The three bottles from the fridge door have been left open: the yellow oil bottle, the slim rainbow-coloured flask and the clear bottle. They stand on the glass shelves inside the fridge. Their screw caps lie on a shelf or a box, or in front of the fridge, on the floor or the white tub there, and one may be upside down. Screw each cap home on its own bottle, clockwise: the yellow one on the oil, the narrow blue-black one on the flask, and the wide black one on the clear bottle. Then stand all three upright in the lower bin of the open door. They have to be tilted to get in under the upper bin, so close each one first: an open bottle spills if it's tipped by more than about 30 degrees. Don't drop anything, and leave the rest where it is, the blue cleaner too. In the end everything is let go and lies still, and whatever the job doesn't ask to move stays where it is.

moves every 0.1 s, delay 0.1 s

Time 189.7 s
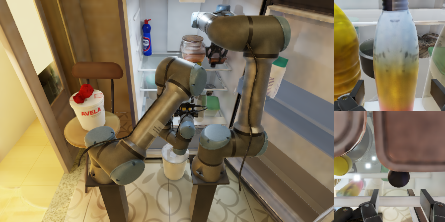C537 R575631551500600499600500505057 L531688508504526596600497496088

R500503508 L500501504
R500503504 L500501507
R500504502 L500502509
R500506502 L500503511
R500507502 L500504510
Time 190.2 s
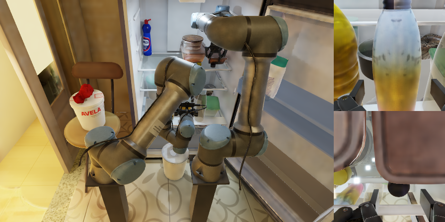C537 R575633554500600500600500505057 L531689511505526597600497496088

R500507502 L500503510
R500505502 L500503510
R500505501 L500502509
R500505501 L500502507
R500505501 L500502506
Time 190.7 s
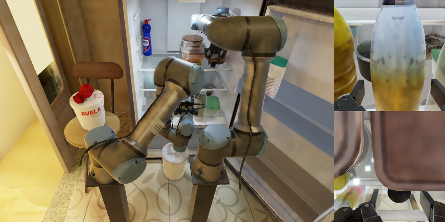C537 R575635555500600500600500505057 L532690515505526597600497496088

R500504501 L500502506
R500504500 L500502506
R500504500 L500501505
R500504500 L500502505
R500503501 L500501505
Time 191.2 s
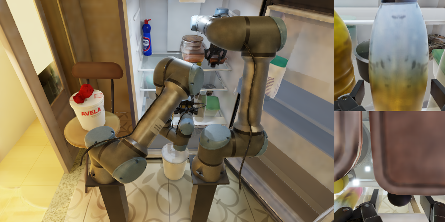C537 R575636555500600500600500505057 L532690517505526596600497496088

R500503500 L500501504
R500502500 L500501503
R500502500 L500501503
L500501504
R500502501 L500501504
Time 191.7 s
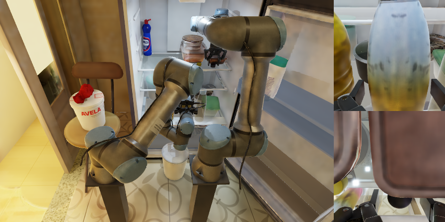C537 R575637556500600500600500505057 L532691519505526596600497496088

R500503500 L500501503
R500503500 L500501503
R500502500 L500501503
R500502500 L500501504
R500502500 L499501503
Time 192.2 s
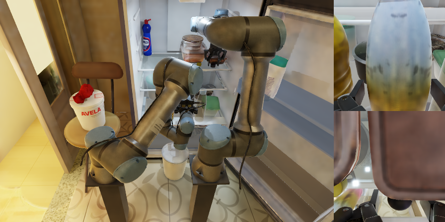C537 R575637556500600500600500505057 L532691520505526596600497496088

R500502500 L499501503
L499501502
R500501501500500500460 L500501502500500499460
R500501501500500500460 L500500501500500499460
R500501500501500500460 L500500501500500499460
